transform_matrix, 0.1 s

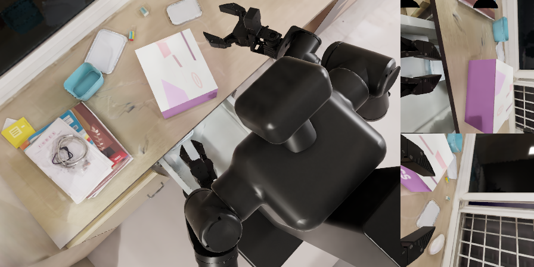R 463 -220 362, 92 25 -30, 28 -96 3, 108. L 207 128 204, 78 -21 -59, -25 -97 0, 34. Camera 63 207 1296, 13 -13 -98, -70 -72 0
right matrix: 0.282 0.276 0.919 0.463 0.110 -0.961 0.255 -0.220 0.953 0.029 -0.302 0.362; gripper: 0.108
left matrix: 0.567 -0.254 0.783 0.207 -0.149 -0.967 -0.206 0.128 0.810 0.000 -0.586 0.204; gripper: 0.034

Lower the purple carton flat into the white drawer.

right matrix: 0.285 0.320 0.904 0.459 0.135 -0.947 0.293 -0.220 0.949 0.038 -0.313 0.359
left matrix: 0.555 -0.243 0.795 0.209 -0.140 -0.970 -0.199 0.129 0.820 -0.001 -0.573 0.229; gripper: 0.030
